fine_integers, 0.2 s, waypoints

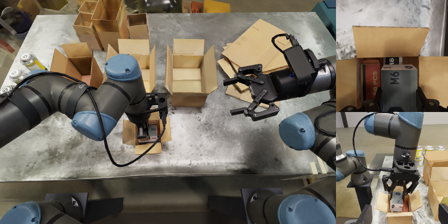R 301 -173 348, -5 94 -34, 100 5 0, 87. L 280 64 141, -16 -9 -98, -98 -6 17, 45. Camera 72 -7 749, 43 -2 -90, -2 -100 1
30064,-17267,34813,-14190,-14885,-9881,8699,28008,6394,14102,21642,-20167,-845,4498

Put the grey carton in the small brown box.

30053,-17258,34791,-14197,-14887,-9870,8758,28021,6388,12629,21642,-20162,-875,3185
